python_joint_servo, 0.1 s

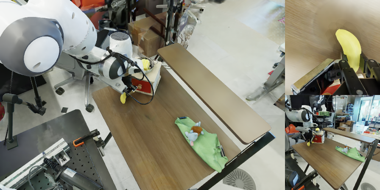R joints 24 49 5 -102 -8 150 9, 559 314 30, -1 0 -100, -44 90 1, 26. Camera 336 -286 807, 30 55 -78, 88 -47 0
arm.servo_j([0.416, 0.847, 0.086, -1.778, -0.144, 2.625, 0.152])
arm.gripper.move(0.026)

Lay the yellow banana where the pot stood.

arm.servo_j([0.421, 0.870, 0.079, -1.762, -0.150, 2.634, 0.158])
arm.gripper.move(0.000)
